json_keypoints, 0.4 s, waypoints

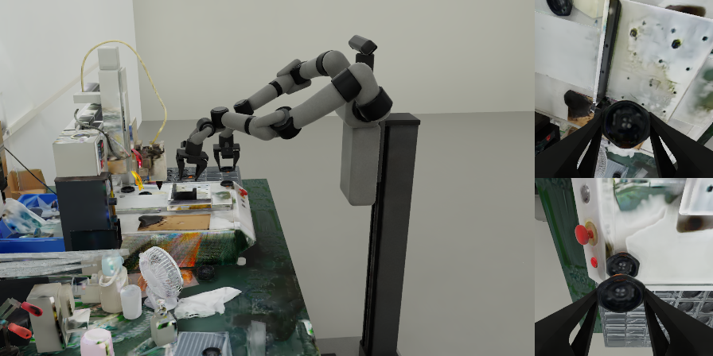R 432 -286 216, 0 -1 -100, 100 1 0, 51. L 574 -80 259, 22 -1 -98, -95 -24 -21, 52. Camera 496 1797 933, -10 -93 -34, -99 11 0
{"right": {"points": [431.7, -285.1, 336.2, 396.4, -285.9, 216.1, 467.7, -285.5, 216.3]}, "left": {"points": [548.0, -78.8, 375.9, 539.8, -88.5, 251.2, 608.3, -71.6, 266.2]}}

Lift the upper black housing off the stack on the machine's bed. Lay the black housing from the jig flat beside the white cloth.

{"right": {"points": [449.4, -276.5, 363.3, 419.9, -256.5, 244.7, 480.9, -256.7, 245.3]}, "left": {"points": [478.8, 51.5, 379.4, 472.4, 30.7, 257.2, 533.0, 44.5, 268.0]}}
